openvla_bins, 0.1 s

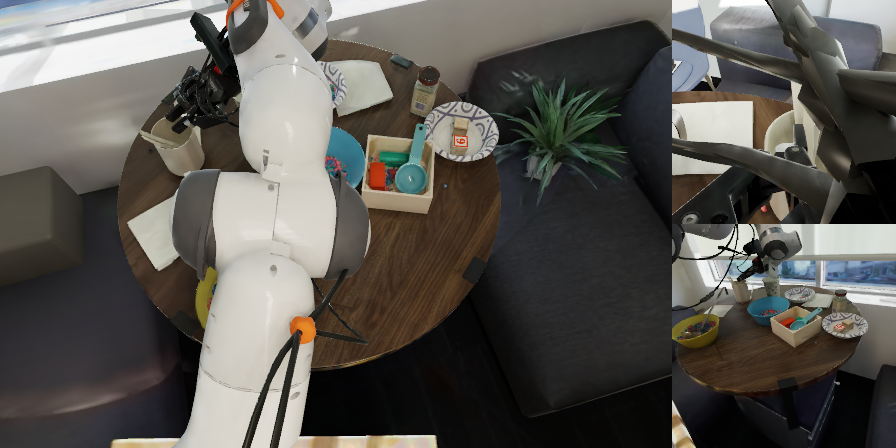R -296 -190 923, -78 60 19, -50 -77 39, 29. Camera 861, 0 -45 -89

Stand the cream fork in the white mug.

128 128 128 128 128 128 87
